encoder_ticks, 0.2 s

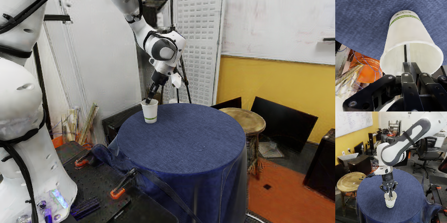R joints 0 28 5 -111 26 122 -136, 545 136 116, -25 40 -88, -84 -54 0, 9. Camera -51 -476 475, 69 57 -45, 62 -78 -3
2046,2371,2110,781,2340,3439,501,9

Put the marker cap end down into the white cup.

2048,2368,2109,780,2338,3438,504,3
